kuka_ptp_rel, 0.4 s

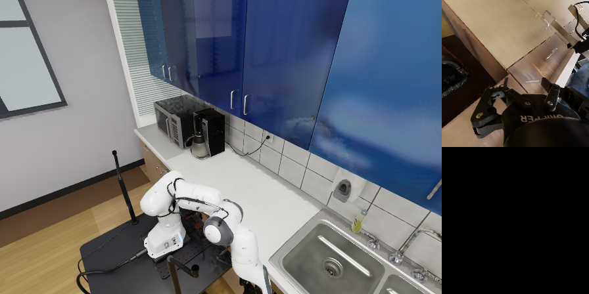R joints -64 77 -21 -89 74 85 -131, 251 -381 60, 74 59 -32, -27 70 66, 87. Camera -245 -722 1275, 53 65 -54, 77 -63 0

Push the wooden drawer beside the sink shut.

PTP_REL {A1 -0.37, A2 0.12, A3 0.20, A4 0.02, A5 -0.04, A6 -0.03, A7 -0.14}
GRIP(87.6)
